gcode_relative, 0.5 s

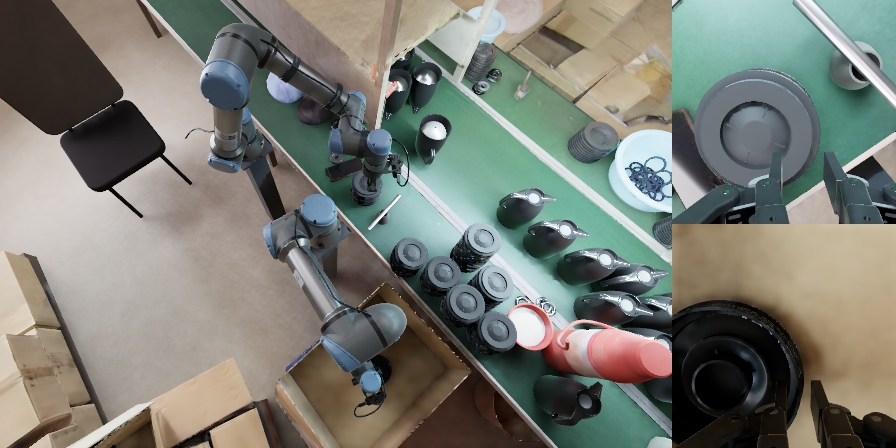R -206 -784 -280, 3 -1 -100, -94 34 -3, 18. L 250 -245 173, 2 2 -100, -62 -79 -3, 30. Camera -242 -622 1361, 23 27 -94, 76 -65 0

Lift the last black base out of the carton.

T1 G91 G1 X-0.1 Y-0.5 Z-4.7 A0.0 B0.0 C0.0 S17.9
T2 G91 G1 X0.0 Y0.0 Z0.0 A0.0 B0.0 C0.0 S30.6
